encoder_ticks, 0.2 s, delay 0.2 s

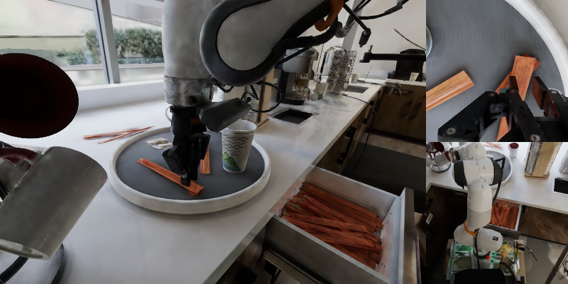R joints -11 30 26 -100 -16 127 22, 647 137 253, 0 1 -100, 3 100 1, 25. Camera 430 458 515, 41 -81 -41, -88 -46 4
1922,2387,2345,912,1871,3496,2303,25

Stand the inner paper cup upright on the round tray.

1904,2368,2362,909,1873,3469,2286,25
